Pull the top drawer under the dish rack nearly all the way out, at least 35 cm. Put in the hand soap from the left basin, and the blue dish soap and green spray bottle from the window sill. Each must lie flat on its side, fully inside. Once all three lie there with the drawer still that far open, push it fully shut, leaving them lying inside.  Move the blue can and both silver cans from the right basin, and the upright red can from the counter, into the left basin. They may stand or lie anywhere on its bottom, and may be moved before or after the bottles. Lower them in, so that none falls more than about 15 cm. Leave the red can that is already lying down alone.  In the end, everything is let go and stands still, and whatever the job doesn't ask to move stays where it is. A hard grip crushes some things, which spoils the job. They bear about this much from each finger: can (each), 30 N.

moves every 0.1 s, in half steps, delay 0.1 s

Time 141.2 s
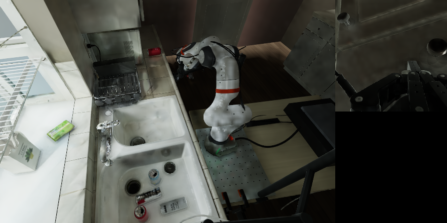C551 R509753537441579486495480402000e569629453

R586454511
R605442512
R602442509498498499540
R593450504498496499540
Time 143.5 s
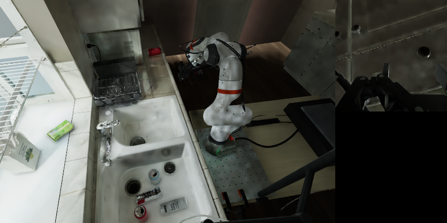C551 R526743539441579486496479402070e575624450

hold
hold
hold
hold
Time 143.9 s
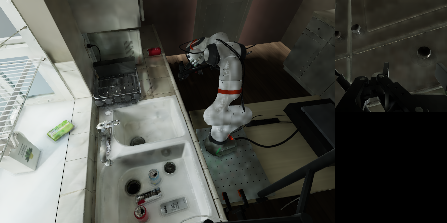C551 R526743539441579486496479402070e575624450

hold
hold
hold
hold
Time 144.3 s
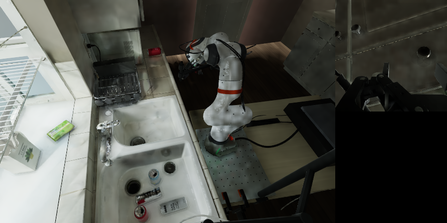C551 R526743539441579486496479402070e575624450

hold
hold
hold
hold
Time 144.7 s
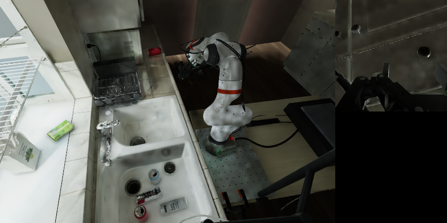C551 R526743539441579486496480402070e575624450

done
